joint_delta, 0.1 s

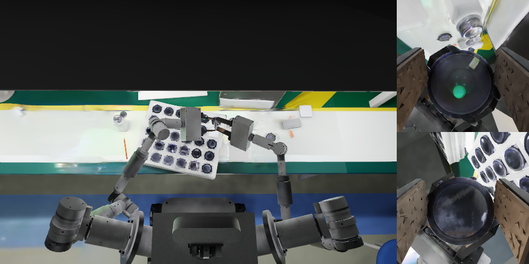R joints 97 -113 -79 -99 64 62 49, 455 -86 199, 49 82 -30, -53 0 -85, 47. L joints 56 122 -79 -92 -34 71 -122, 454 -54 196, 18 -82 -54, 95 1 31, 47. Camera 13 31 1369, 32 -2 -95, 0 -100 2

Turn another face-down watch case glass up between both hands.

R500500500500500500500488 L500500500500500500499516
